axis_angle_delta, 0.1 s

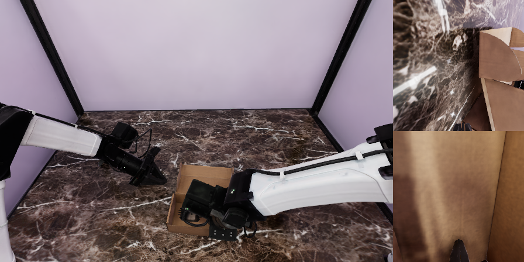R 188 -55 16, 39 6 -92, 92 -12 38, 0. L 307 116 32, -11 -81 -58, -5 -58 82, 0. Camera -87 1 580, 76 0 -65, 0 -100 -1

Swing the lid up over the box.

right position: -0.3 -0.2 -0.6; rotation: 0.00 0.97 -0.25 1.5
left position: 0.1 -0.3 0.0; rotation: 0.47 -0.88 -0.08 0.2
